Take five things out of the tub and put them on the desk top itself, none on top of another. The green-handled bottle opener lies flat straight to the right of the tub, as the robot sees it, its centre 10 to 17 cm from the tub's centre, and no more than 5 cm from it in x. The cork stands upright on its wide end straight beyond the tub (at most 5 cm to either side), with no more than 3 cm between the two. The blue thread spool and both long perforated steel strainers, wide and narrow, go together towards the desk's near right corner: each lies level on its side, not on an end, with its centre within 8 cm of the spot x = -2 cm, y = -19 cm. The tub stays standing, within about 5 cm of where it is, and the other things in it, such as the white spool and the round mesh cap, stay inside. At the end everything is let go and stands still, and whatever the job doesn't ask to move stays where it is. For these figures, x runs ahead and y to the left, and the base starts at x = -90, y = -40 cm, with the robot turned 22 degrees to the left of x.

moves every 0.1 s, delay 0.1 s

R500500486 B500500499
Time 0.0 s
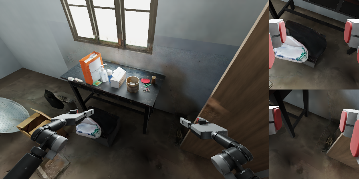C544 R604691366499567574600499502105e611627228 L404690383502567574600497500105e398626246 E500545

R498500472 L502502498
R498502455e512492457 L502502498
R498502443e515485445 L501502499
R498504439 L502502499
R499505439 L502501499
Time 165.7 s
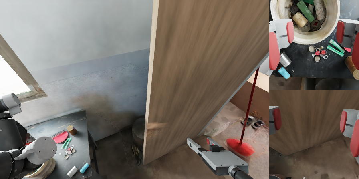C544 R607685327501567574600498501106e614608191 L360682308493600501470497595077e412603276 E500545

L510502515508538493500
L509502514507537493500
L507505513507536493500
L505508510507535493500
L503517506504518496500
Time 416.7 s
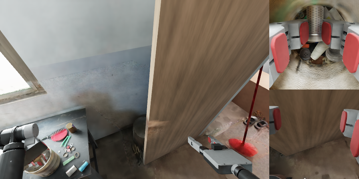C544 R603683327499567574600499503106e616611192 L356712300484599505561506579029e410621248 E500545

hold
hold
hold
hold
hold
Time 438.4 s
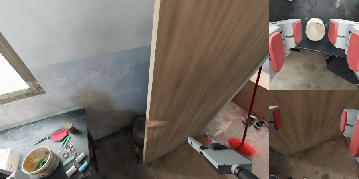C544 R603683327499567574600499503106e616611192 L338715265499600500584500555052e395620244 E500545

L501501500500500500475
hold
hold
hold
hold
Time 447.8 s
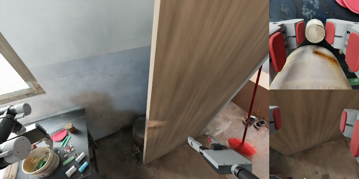C544 R603683327499567574600499503106e616611192 L348716321499600500586501551039e385603274 E500545

L500499500500500500505
hold
hold
hold
hold
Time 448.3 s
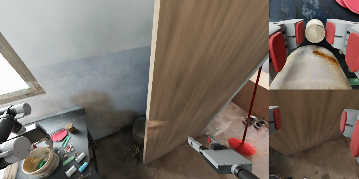C544 R603683327499567574600499503106e616611192 L348716321499600500586501551042e385603274 E500545

L500500500500500499505
hold
hold
hold
hold
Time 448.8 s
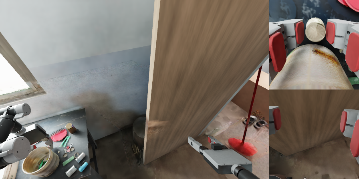C544 R603683327499567574600499503106e616611192 L348716321500600500586500551045e384602274 E500545

hold
L500500500501501500505
hold
hold
hold
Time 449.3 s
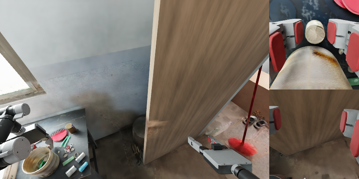C544 R603683327499567574600499503106e616611192 L348716322500600501586500550048e385603273 E500545

hold
hold
hold
hold
hold
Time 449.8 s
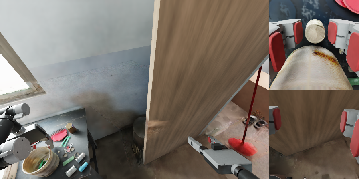C544 R603683327499567574600499503106e616611192 L348716321500600501586499551050e385603273 E500545

hold
L500498500500500500506
L501497500500500500507
L500488501
L499479501
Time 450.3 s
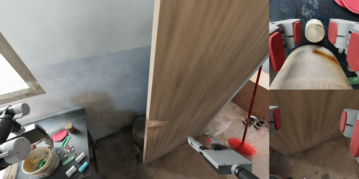C544 R603683327499567574600499503106e616611192 L348714321500600501586500551052e385603273 E500545

L499474502
L500473502
L499468503500499500507
L499462502500500500506
L499456503501500500509
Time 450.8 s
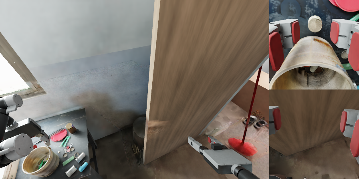C544 R603683327499567574600499503106e616611192 L348699321500600500586500551059e387602275 E500545

L499452503501500500511
L499472503
L499493503
hold
hold
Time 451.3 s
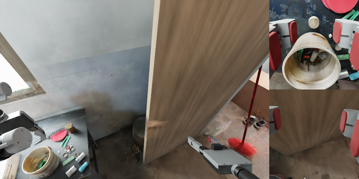C544 R603683327499567574600499503106e616611192 L347685322500600501586499551068e387598279 E500545

hold
L500479500500500500510
L500458501500500500510
L499461503500500501506
L499471503500500501506
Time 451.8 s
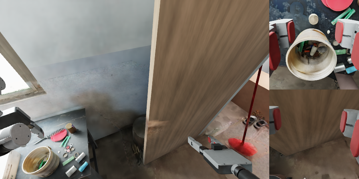C544 R603683327499567574600499503106e616611192 L348675321501600500586499551078e386595281 E500545

L500485502
L499496502
hold
hold
hold
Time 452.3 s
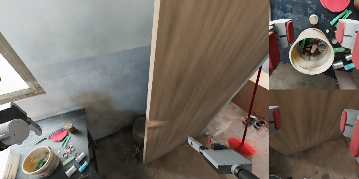C544 R603683327499567574600499503106e616611192 L347669322500600500586500551080e386592283 E500545

hold
hold
hold
hold
hold
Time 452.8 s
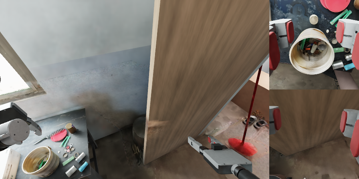C544 R603683327499567574600499503106e616611192 L347669322500600500586500551080e386592283 E500545

hold
hold
hold
hold
hold
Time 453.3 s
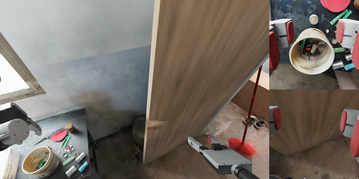C544 R603683327499567574600499503106e616611192 L347669322500600500586500551080e386592283 E500545

hold
hold
hold
hold
hold
